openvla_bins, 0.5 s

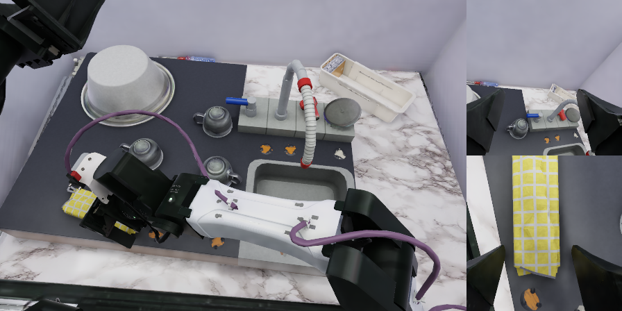R -222 115 604, -73 14 67, 31 -81 50, 82. L -195 -177 348, 33 -88 33, 80 7 -59, 87. Camera 695, 0 -52 -85

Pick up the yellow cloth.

128 128 128 128 128 128 236 128 128 128 128 128 128 254
